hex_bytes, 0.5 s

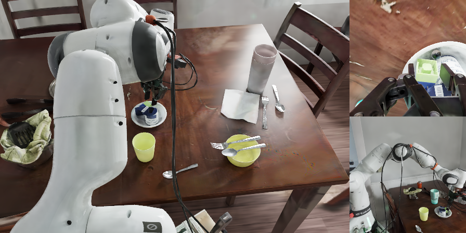R -88 814 847, -15 97 -17, 66 -2 -75, 42. Camera 876, 0 73 68, 100 -1 0

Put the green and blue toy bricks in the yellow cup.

7BE8468187FD80780290A
